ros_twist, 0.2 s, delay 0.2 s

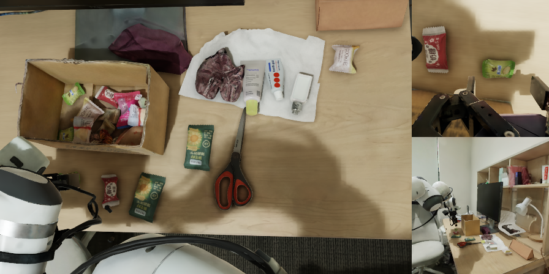R 588 536 61, 14 -1 -99, 6 100 -1, 69. Camera 469 132 868, 19 12 -97, -14 -98 -15

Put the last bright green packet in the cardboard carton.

twist: {linear: {x: 0.009, y: 0.001, z: -0.051}, angular: {x: -0.01, y: 0.00, z: 0.00}}
gripper: {position: 0.070}
